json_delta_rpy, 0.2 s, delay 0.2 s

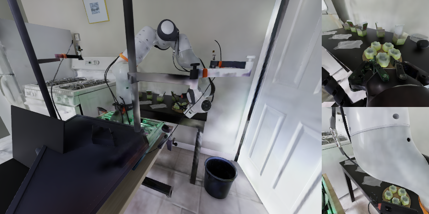R 369 -304 41, 75 54 -39, 57 -82 -2, 51. Camera -618 -512 446, 85 37 -38, 40 -92 0

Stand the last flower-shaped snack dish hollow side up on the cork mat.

{"arm": {"position": {"x": 0.0, "y": 0.1, "z": -0.5}, "rotation": {"roll": -0.1, "pitch": -0.3, "yaw": -0.2}, "grip": 0.88}}
